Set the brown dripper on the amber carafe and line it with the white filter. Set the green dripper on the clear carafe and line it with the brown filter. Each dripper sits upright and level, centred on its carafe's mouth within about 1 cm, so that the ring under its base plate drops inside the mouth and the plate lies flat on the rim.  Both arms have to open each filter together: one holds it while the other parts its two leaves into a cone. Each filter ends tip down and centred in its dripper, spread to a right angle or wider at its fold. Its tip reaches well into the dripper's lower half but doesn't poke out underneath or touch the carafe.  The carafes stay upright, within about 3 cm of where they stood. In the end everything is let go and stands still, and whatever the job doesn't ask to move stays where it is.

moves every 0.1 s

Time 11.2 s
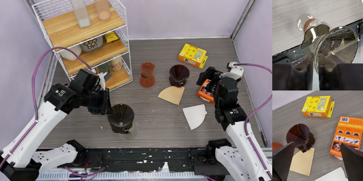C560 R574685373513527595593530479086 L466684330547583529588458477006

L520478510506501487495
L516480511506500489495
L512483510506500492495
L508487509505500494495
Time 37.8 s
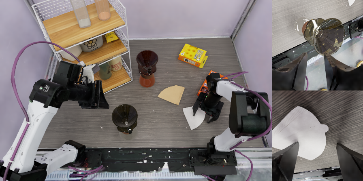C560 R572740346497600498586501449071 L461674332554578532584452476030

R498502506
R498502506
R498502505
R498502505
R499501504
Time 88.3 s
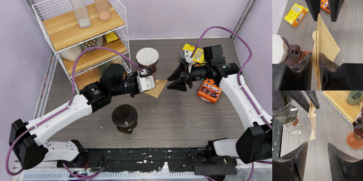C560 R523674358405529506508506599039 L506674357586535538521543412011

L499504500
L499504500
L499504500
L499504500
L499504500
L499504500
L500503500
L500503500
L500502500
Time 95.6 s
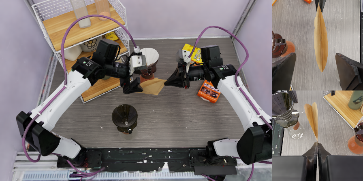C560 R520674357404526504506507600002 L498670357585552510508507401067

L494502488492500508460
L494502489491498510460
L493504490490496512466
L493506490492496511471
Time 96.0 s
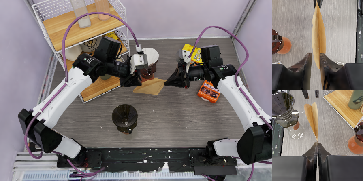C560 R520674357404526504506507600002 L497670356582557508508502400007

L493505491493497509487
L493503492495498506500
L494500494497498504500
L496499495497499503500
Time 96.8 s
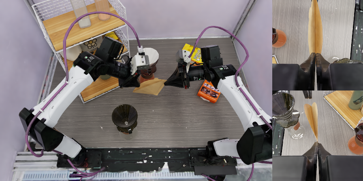C560 R520674357403526503505507600002 L495671354578562507510498401000

hold
hold
hold
L501498500
hold
hold
L500498501
L500498501
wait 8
L501498502
L501498502
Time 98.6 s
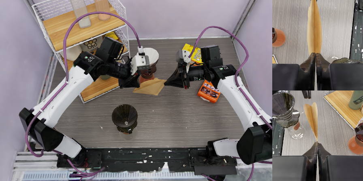C560 R520674357403526503505507600002 L495671354578563507511497401000

L507503502501499500500
L513510502
L519516502501497501500
L521522502500496501500
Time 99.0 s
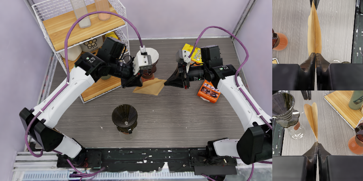C560 R520674357403526503505507600002 L499670354579561508510500401000

L521528503499495502500
L520529505499494502500
L521528506500494502500
L522529506500494502500
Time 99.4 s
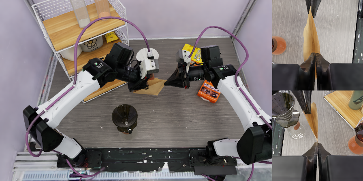C560 R520674357403526503505507600002 L504674353579561511513501401000

R498498499497504500498 L515524502498491503516
R497496497494508499498 L508518497497487503516
R495494496492511499498 L502511494497484502526
R493490499493513498498 L498507491497482502513
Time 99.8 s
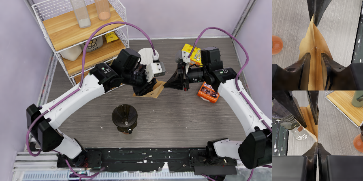C560 R519673354404526505509514599002 L508678351576562517521500402022

R493490502492515497498 L495500490498482501521
R494493505491517497498 L494497491499481501513
R497497507493514497498 L495501496499485502509
R498497507494514497498 L495505497498486503513
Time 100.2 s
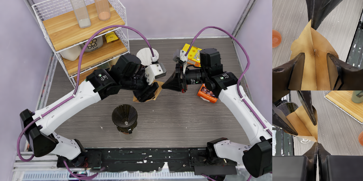C560 R517671352405529512519522596002 L508674347574561526534500406040

R498496508495513497498 L495508499498487504513
R496495507496513497498 L495507497498487504509
R496493506496513497498 L494505495498487504509
R497492507497513498498 L493502494498487504509
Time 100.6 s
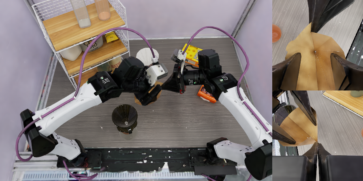C560 R516671352407532518527529592002 L509675346570563532542499409056

R497491507497513498498 L492500494498487504507
R498491508499511499498 L493499497499489503500
R499491509501509499498 L493498500500492502500
R501491510502507499498 L494499502500494502500
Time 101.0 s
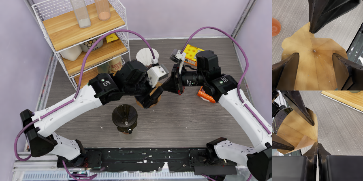C560 R515671351409535522534533588002 L508675344566565536549499413060

R501492510504505499498 L494500502500496502500
R500491509504504500498 L495499501501497501500
R500491509504504500498 L496500501
R500491508504503500498 L497500500
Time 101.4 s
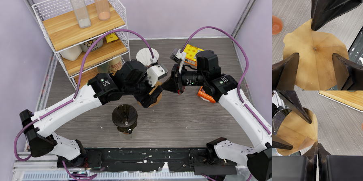C560 R515671352410536524536533587002 L507674345565565538551499414060

R499491506504502500498 L498501499
R499492504504501501498 L499502499
R499496503 L499503499
L499503500
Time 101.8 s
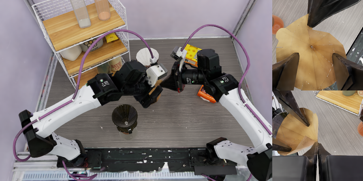C560 R515669354410535527538530588002 L507674345565565539552500414060

L500503499
L500503499
L500503500
R501502499 L500503500
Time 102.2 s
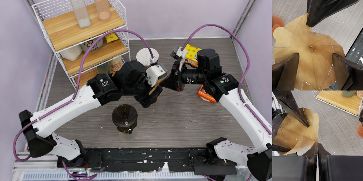C560 R515669354410534527537529588002 L507674345565565539552500414060

R501502499 L500503500
R500502499 L500502500
R500502498 L500503500
R500502498 L500502500
R500502499 L500502500
R500502498
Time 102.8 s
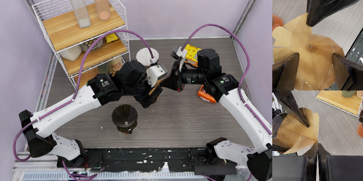C560 R515669354410534527537529588002 L507674345565565539552500414060

R500502498
R500502498
R500502499
R500502499
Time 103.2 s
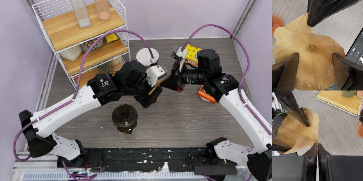C560 R515669354410534527537529588002 L507674345565565539552500414060

hold
hold
hold
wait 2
L493489495500499501470
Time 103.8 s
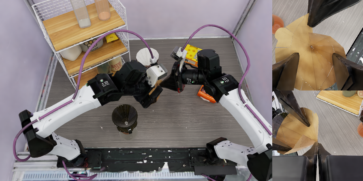C560 R515669353410534527537529588002 L507674345565565539552500414060

L486476491500498501470
L486475491500498500478
L484460490502497498500
L481454488503496498500
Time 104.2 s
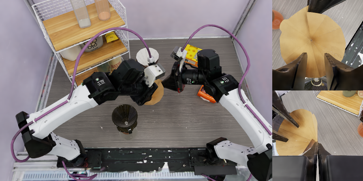C560 R515669353410534527537529588002 L503670342563568538552500415030

L484461490503496499500
L474466493503492498500
L463474495504488498500
L465480497503488499500
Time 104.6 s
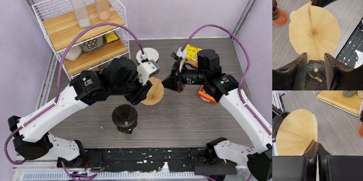C560 R515669353410534527537529588002 L499662339562567541555500416030

L460482500505486497500
L456490504505484497500
L452496507505481498500
L448497509505479498500
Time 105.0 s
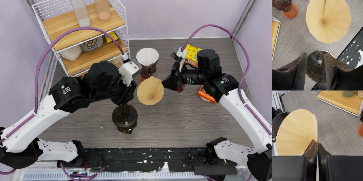C560 R515669353410534527537529588002 L485658338559562553566502425030

L449495510505479497500
L450496509505479497500
R491492497497500501498 L450497509505479497500
R483483493495500503498 L449497508505479498500
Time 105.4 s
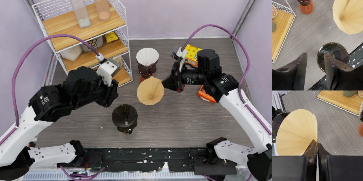C560 R514669353409534526536531588002 L470656339551556565578502438030

R476476491494500505498 L450498509505479498500
R473468491494501506498 L449498508505479498500
R474464493495503506498 L449499508505479498500
R474463494495504506498 L450499507505480498500
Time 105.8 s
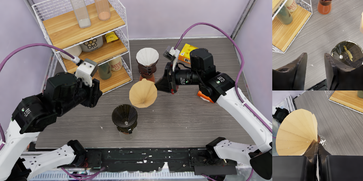C560 R506663347407532519532540586002 L454655340539550577589501455030

R472470493496504507498 L451498507505481498500
R471478492496505507498 L454498506504483498500
R472484493496505506498 L461498505504486499500
R477488497497506505498 L472498503503492500500
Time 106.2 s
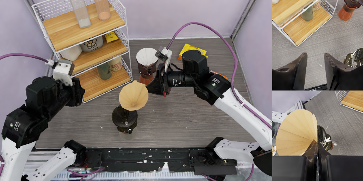C560 R499658341406529516529546584002 L439655342522546586597499476030

R481495501498506505498 L489497502
R483499503499506504498 L500497502502503501500
R484503503500505504498 L505498503501504501500
R486503502500505503498 L504497503501503501500
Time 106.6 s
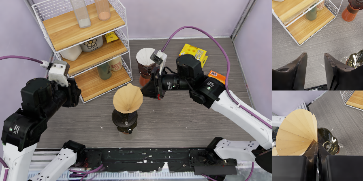C560 R493659338405527516528550582002 L436655341519545587598499479030

R488501504501504503498 L503497503502502501500
R489500505502504503498 L502497503502502501500
R490500505502504503498 L501497504
R490501504502504503498 L501497504
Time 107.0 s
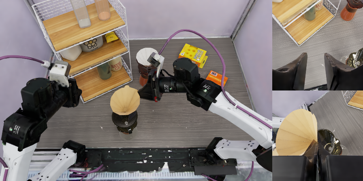C560 R491661337405526516528552581002 L437655341521545587597500477030

R490501503501504502498 L501497503
R492499505502504502498 L500498503
R494497506502504502498 L499499503
R496497508502504502498 L499500502
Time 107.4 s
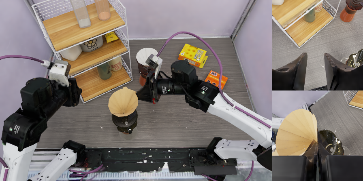C560 R489662336405526516528552581002 L437654342521544587597500476030

R497497507502503502498
R497497507502503501498
R497498507502503501498
R497498506502503501498
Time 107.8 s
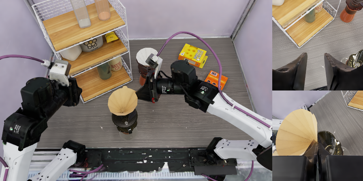C560 R489662337405525518529552580002 L437654342521544587597500476030

R498497504
R499497502
hold
hold
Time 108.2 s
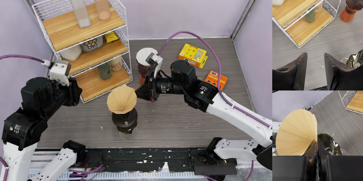C560 R488661338405524520530551581002 L437654342521544587597500476030

hold
hold
R501512497
R502524494
R504534493
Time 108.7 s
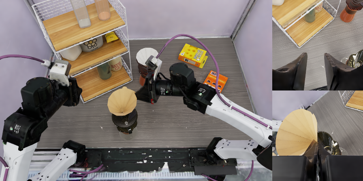C560 R488665338405525520530551580002 L437654342521544587597500476030

R504529492
R503514495503500503498
R501506497504500504498
R501503499504500504498
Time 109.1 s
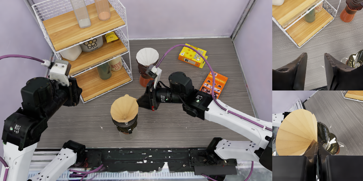C560 R489676336406527519531552579002 L437654342521544587597500476030

R501504499503500504498
R501503499502500503498
R500501499502500503498
R500500500502500503498
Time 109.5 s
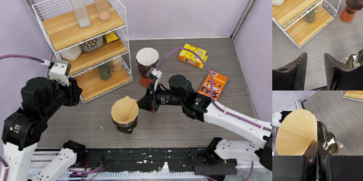C560 R490679336406526519531552580002 L437654342521544587597500476030

R500502500
R501504499
R501503499
hold
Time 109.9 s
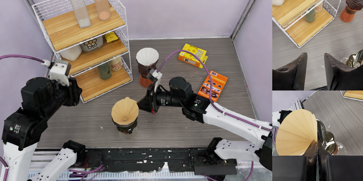C560 R490681336405525520530552580002 L437654342521544587597500476030

R501498500
R500497500
R501498499
R501498499501500500514
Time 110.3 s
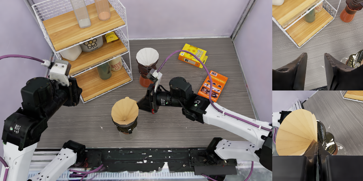C560 R489681336405524520530551580002 L437654342521544587597500476030

R501499499500500500514
R501499499500500500513
R501498499
R501499499
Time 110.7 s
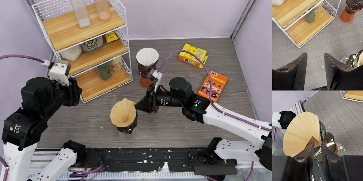C560 R489681336405524520530551580015 L437654342521544587597500476030

hold
hold
hold
hold
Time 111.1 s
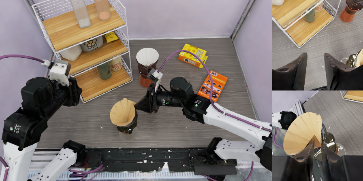C560 R490680336405524520530551581015 L437654342521544587597500476030

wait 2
R508497498
R516492496
R524481495
R529472495
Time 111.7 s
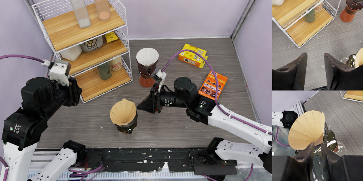C560 R494677335405524521531551580015 L437654342521544587597500476030

R531465494500499499540
R532457493500497499540
R533453491501497499533
R535455489500496498506
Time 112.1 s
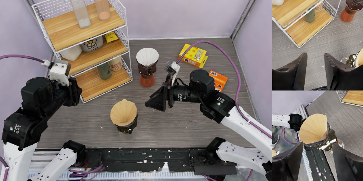C560 R504663334405522524532551580057 L437654342521544587597500476030

R525473489499496498500
R514489491498495497500
R505503492498495497500
R501504496498496497500
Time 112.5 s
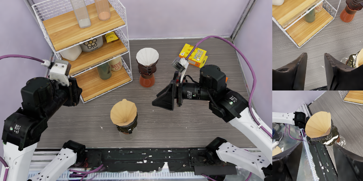C560 R508659332405523522531552580058 L437654342521544587597500476030

hold
R500498500
R500496501
R500495501
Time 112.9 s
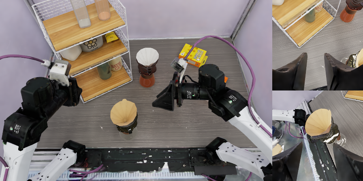C560 R509660332405525519530552580058 L437654342521544587597500476030

R500495501
R500497501
hold
hold
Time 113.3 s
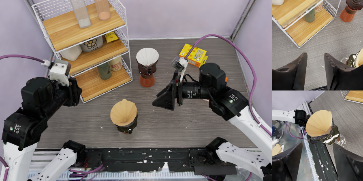C560 R509658332405524519529552581058 L437655342521544587597500476030

hold
hold
hold
hold
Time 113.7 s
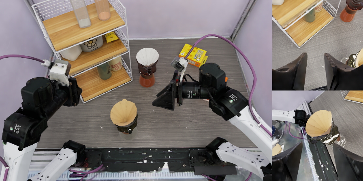C560 R509658332405524519529552581058 L437655342521544587597500476030

hold
hold
hold
hold
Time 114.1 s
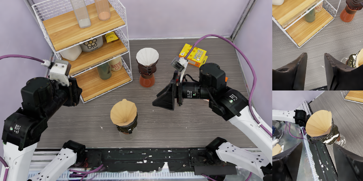C560 R509658332405524519529552581058 L437655342521544587597500476030

hold
hold
hold
hold
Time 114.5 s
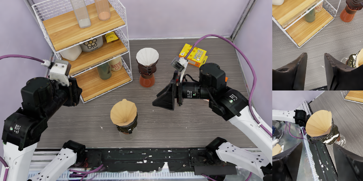C560 R509658332405524519529552581058 L437655342521544587597500476030

done
